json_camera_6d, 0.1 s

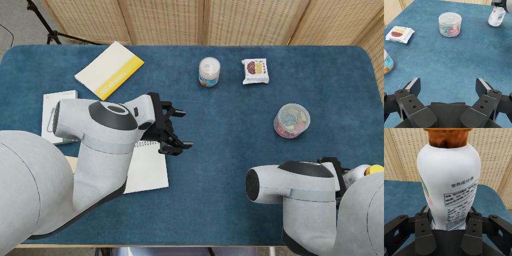R 428 148 715, 91 7 42, 10 92 -37, 46. L -17 3 725, 75 7 66, 23 90 -36, 85. Camera 824, -1 -37 -93
{"right": {"position": [0.428, 0.148, 0.715], "rotation": [0.412, -0.375, -0.830, 0.097, 0.924, -0.370], "gripper": 0.046}, "left": {"position": [-0.017, 0.003, 0.725], "rotation": [0.623, -0.420, -0.660, 0.230, 0.904, -0.359], "gripper": 0.085}}

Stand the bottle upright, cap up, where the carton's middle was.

{"right": {"position": [0.429, 0.149, 0.713], "rotation": [0.413, -0.374, -0.830, 0.094, 0.924, -0.370], "gripper": 0.030}, "left": {"position": [-0.017, 0.003, 0.725], "rotation": [0.623, -0.421, -0.659, 0.229, 0.904, -0.361], "gripper": 0.085}}
